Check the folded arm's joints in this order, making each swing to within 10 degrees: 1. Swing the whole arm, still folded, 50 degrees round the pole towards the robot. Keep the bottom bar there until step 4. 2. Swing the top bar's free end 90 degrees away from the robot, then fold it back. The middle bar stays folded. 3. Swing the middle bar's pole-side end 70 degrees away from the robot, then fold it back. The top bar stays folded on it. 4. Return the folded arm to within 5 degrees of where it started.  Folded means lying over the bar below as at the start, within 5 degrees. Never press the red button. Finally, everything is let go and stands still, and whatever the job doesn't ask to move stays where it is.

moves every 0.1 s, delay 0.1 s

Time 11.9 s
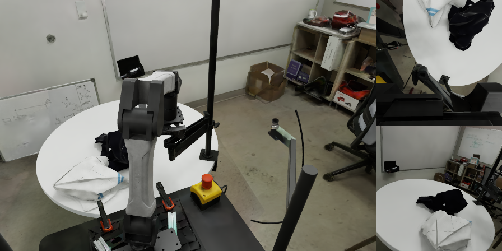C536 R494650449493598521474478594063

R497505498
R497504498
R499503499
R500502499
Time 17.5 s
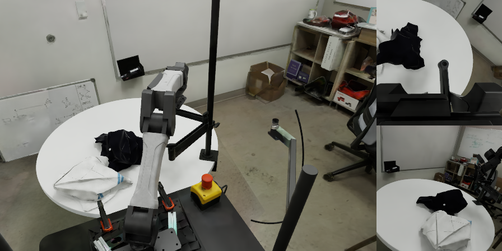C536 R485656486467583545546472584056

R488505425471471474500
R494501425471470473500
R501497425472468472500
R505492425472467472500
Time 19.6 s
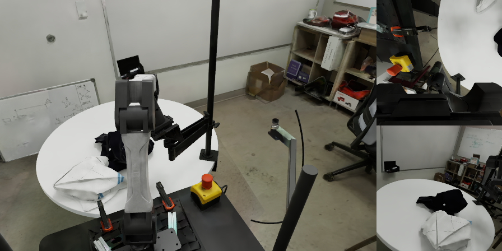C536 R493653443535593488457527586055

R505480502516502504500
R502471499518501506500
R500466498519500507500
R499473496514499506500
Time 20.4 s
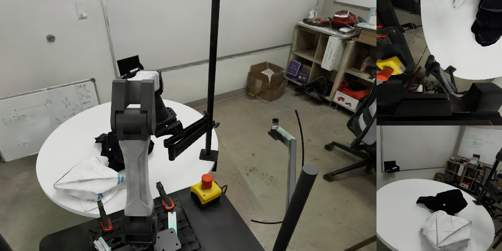C536 R495645444527596510460502592054

R499493497502498500500
R499493498
R500494499
R500497499
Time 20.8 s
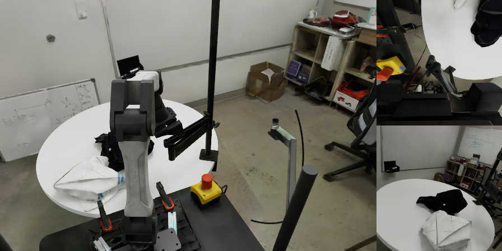C536 R494644444526596512459500591054

hold
hold
hold
R501500501504508503508
R501500502508517506508
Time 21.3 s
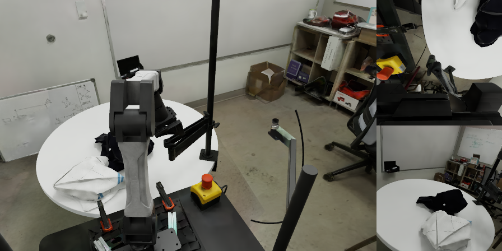C536 R494644444526596512459500591056

R503500505515532512500
R504499506520545517500
R504498509523554522500
R503497512525559525500
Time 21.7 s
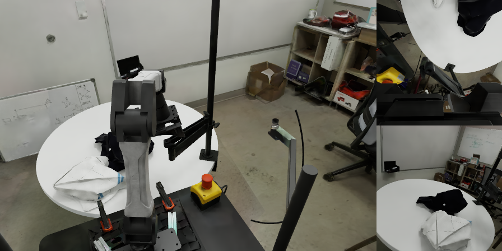C536 R496644444521596519487484598062

R503498515524561529500
R502502514522561532500
R503505515520562534500
R501508516518561535500
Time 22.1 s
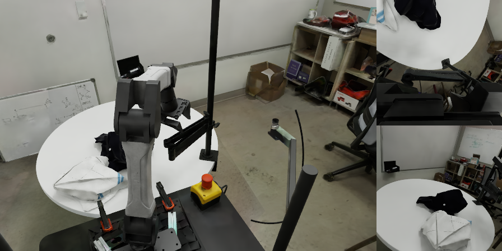C536 R499641447513592536548463579062

R502510518517562536500
R502510520516562535500
R505510523517561531500
R508510526518559527500
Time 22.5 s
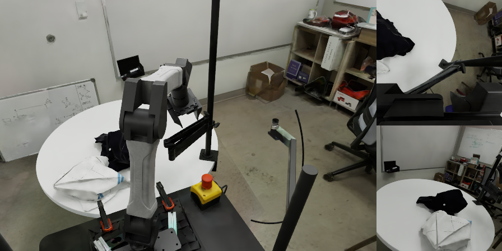C536 R503641451511586550592473528062

R512511528519555518500
R517518525517552511500
R522526522517550506500
R524530522518549504500
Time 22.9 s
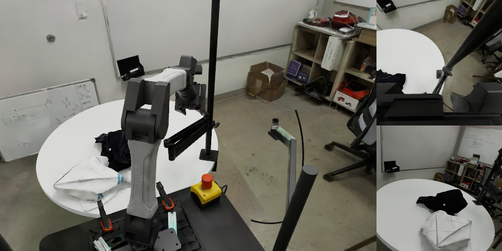C536 R507639463527572564596488473062

R521538517512539503500
R516545513507529504500
R514551511501518503500
R512554511498511502500
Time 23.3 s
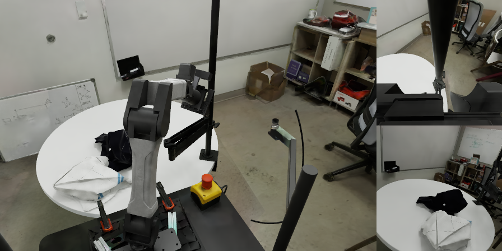C536 R514644470548560564580498441062

R508550509496506502500
R506545506496504502500
R504534503496504502500
R504526500496503502500
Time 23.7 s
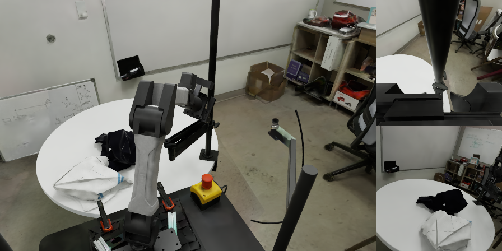C536 R516653474551560562578499437062

R503521499497503501500
R503520499497503501500
R502520499497503501500
R502520498496503501500
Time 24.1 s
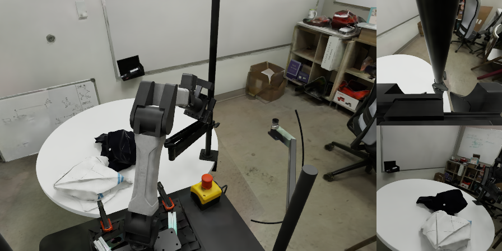C536 R517654474551560562578499437062

R502518498497503501500
R501511499
R501503500
hold
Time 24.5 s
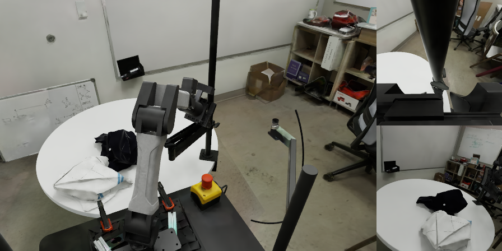C536 R517659473552562559576498435062

hold
hold
R499500501500499500460
R499500501500499500460
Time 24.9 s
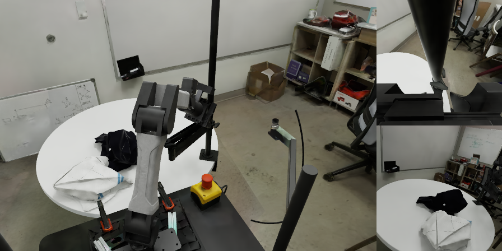C536 R517659473552562558576498435055

R499500501500499500460
R499500501500499500474
R501500500499498500481
R501500500499497500481
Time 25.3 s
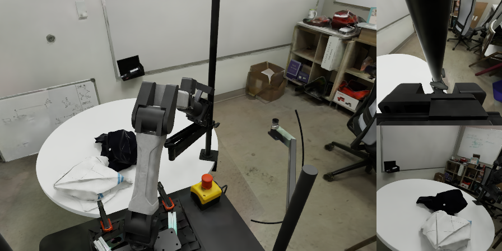C536 R517659473554562557574499432019

R500500500499497500481
R500500500499497500490
R500500500499497500490
R500500500499497500490
R500500500499497500490
R481499514504490505490
R461497528509484510490
R441495538513478515490
R422493548517472520490
R413492551518468522490
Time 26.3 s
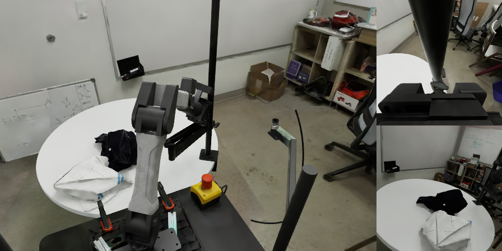C536 R517659474553562558575498434019

R403491553519465524490
R394492550515461524490
R385492548512456522490
R374493543510451521490
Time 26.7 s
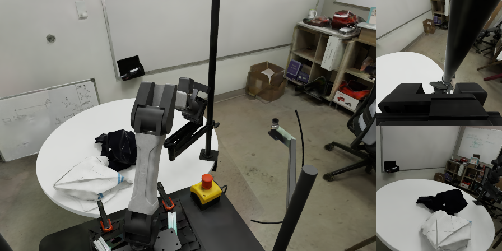C536 R511659478543561566582503444019

R363493539508446522490
R354494531506443523490
R348494523504441524490
R344494512502441525490
